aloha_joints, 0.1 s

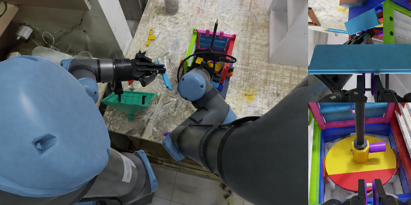R joints -37 -119 -128 -1 53 56, 551 -6 160, 66 -12 -74, -19 -98 -1, 13. L joints -52 -91 -140 -64 26 -67, 460 149 281, 41 -82 -40, 88 47 -7, 13. Camera 91 7 885, 36 21 -91, 23 -96 -13
[-0.904, -1.588, -2.451, -1.113, 0.459, -1.173, 0.14, -0.643, -2.082, -2.228, -0.023, 0.925, 0.985, 0.14]

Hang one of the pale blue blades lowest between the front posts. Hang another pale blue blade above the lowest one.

[-0.904, -1.588, -2.451, -1.113, 0.459, -1.173, 0.00, -0.639, -2.083, -2.221, -0.026, 0.926, 0.982, 0.00]
